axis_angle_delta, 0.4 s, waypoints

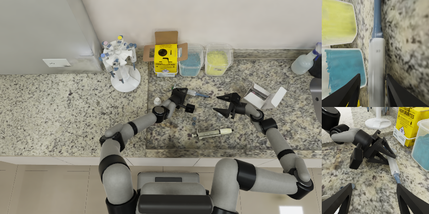R 441 -224 136, 32 89 -31, 94 -34 0, 60. L 547 -81 32, 68 -58 -46, -43 20 -88, 35. Camera 15 27 1242, 35 2 -94, 1 -100 -1

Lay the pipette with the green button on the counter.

right gripper: 6.0
left position: -3.1 2.6 4.8; rotation: 0.75 0.65 -0.10 0.4; gripper: 3.6
